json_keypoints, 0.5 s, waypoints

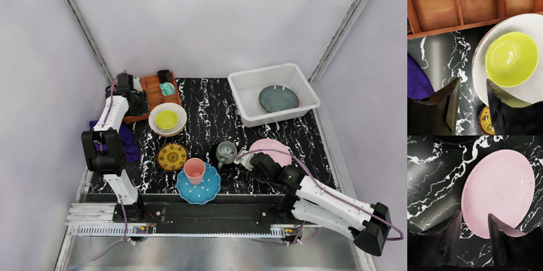R 171 -207 102, 61 18 -77, 74 -49 47, 35. L 430 308 142, 53 -10 -84, 11 -98 19, 31. Camera -186 23 975, 51 1 -86, 1 -100 -1
{"right": {"points": [98.1, -228.6, 194.2, 150.8, -193.4, 88.7, 191.5, -220.2, 114.4]}, "left": {"points": [366.3, 320.1, 242.7, 432.6, 282.8, 146.4, 427.1, 332.9, 136.9]}}

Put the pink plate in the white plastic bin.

{"right": {"points": [94.7, -228.2, 173.6, 151.5, -193.8, 69.8, 191.4, -221.1, 97.6]}, "left": {"points": [366.3, 320.1, 242.8, 432.7, 282.6, 146.5, 427.2, 333.1, 137.0]}}
